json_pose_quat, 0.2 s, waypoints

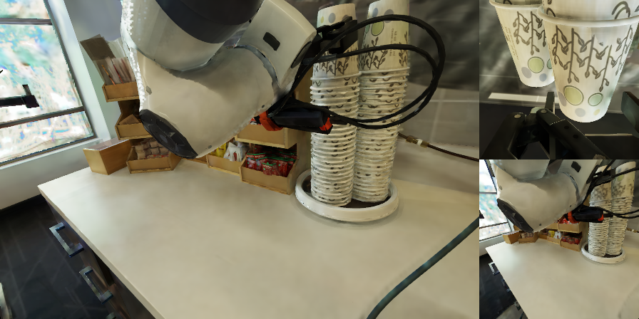R 654 -328 372, 96 -9 28, 10 100 0, 72. Camera 206 -510 342, 67 63 -39, 65 -75 -11
{"arm": {"position": [0.654, -0.328, 0.372], "rotation": [0.799, 0.029, 0.600, -0.038], "gripper": 0.072}}

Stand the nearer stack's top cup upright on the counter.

{"arm": {"position": [0.677, -0.333, 0.368], "rotation": [0.792, 0.033, 0.608, -0.040]}}
